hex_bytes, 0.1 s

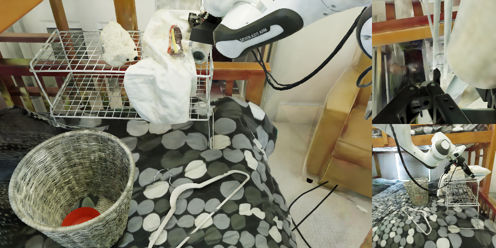R 68 414 988, -9 70 71, -98 -18 6, 46. Camera 807, 0 64 77, 100 0 0

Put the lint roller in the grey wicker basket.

800800800800800800855
